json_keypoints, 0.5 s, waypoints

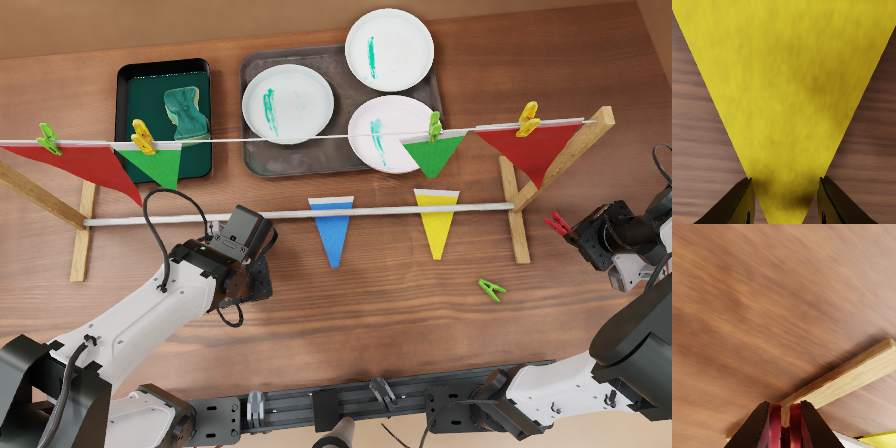R 272 -429 70, 28 19 -94, -62 78 -3, 14. L 217 138 34, 11 -3 -99, 16 -99 5, 30. Camera 50 -6 853, 32 -2 -95, -5 -100 0
{"right": {"points": [237.7, -452.1, 182.6, 282.4, -442.6, 70.3, 261.1, -415.7, 69.3]}, "left": {"points": [203.3, 141.5, 153.3, 220.6, 113.6, 35.3, 212.5, 162.5, 32.9]}}

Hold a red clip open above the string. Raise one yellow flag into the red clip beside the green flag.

{"right": {"points": [217.9, -415.8, 271.1, 280.7, -389.1, 171.9, 263.7, -381.0, 165.3]}, "left": {"points": [153.3, 142.5, 154.8, 204.4, 126.4, 46.2, 200.6, 159.6, 44.6]}}
